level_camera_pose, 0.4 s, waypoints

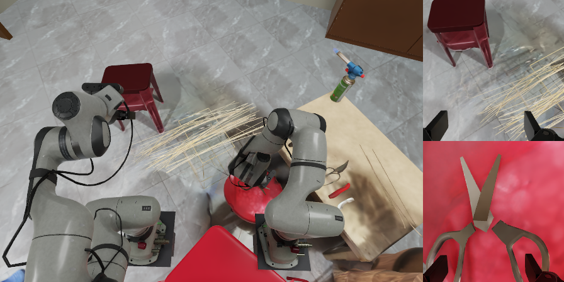R 251 1399 473, 0 100 -1, -64 -1 -77, 88. L -351 774 514, 1 86 50, 100 1 -2, 88. Camera 1594, 0 89 46, 100 0 0
R563850368500600499436499423088 L412693378501586550600501498088

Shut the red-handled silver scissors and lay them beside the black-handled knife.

R562856369500600500436500423088
